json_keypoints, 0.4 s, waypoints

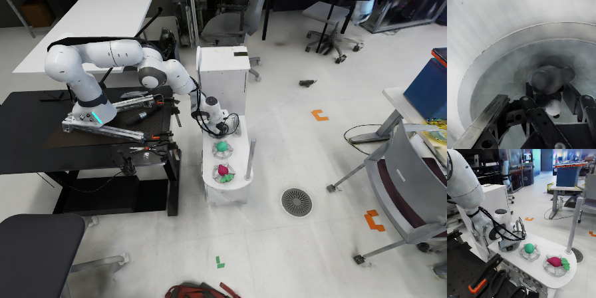R 609 154 -36, 9 14 -99, -86 51 -1, 41. Camera 621 -861 1137, 1 60 -80, 100 -3 -1
{"arm": {"points": [597.7, 137.5, 82.0, 634.8, 138.3, -36.0, 582.7, 169.4, -36.6]}}

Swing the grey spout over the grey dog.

{"arm": {"points": [603.1, 135.6, 81.3, 645.0, 134.7, -37.0, 581.3, 171.2, -37.1]}}
